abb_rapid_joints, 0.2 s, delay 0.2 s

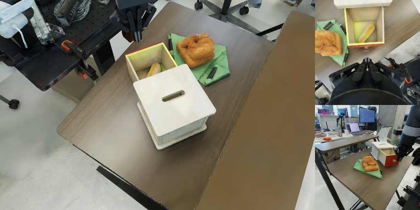R joints -194 -78 130 -151 -92 13, 481 12 95, 13 -7 -99, -45 -89 0, 1. Camera 826 -281 537, -30 34 -89, 75 67 0
MoveAbsJ [-193.7,-77.7,130.2,-150.6,-91.9,12.9], vmax, fine, tool0;
g_MoveTo 1.3;

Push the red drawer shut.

MoveAbsJ [-193.9,-73.8,132.2,-158.2,-91.5,9.7], vmax, fine, tool0;
g_MoveTo 0.3;
